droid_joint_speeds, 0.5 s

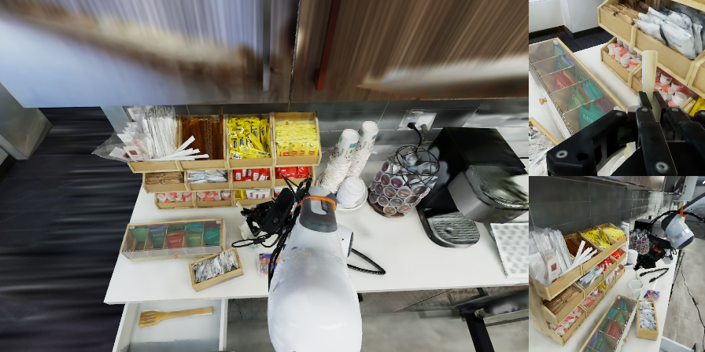R joints -13 3 -2 -137 86 115 42, 558 57 230, 45 81 -37, 87 -49 -1, 9. Camera 160 -2 943, 61 0 -79, 1 -100 1

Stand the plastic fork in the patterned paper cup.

[-0.04, 0.28, 0.00, 0.04, 0.08, -0.03, -0.26, 1.00]
